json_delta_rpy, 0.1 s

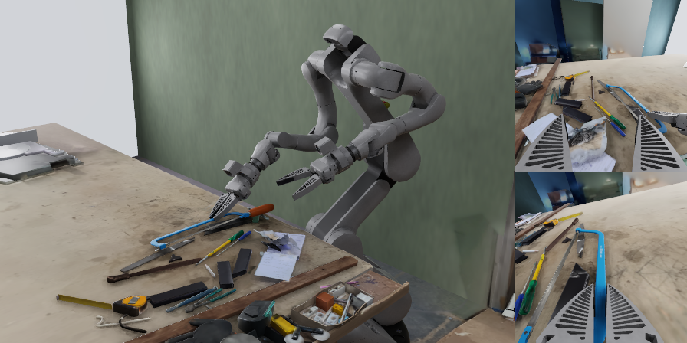R 525 57 23, 75 38 -55, 33 -93 -18, 19. L 334 268 183, 92 2 -39, 2 -100 0, 119. Camera 974 1751 835, -32 -88 -34, -94 34 0

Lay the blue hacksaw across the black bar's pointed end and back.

{"right": {"position": {"x": 0.8, "y": -2.9, "z": 13.4}, "grip": 0.00}, "left": {"grip": 0.99}}
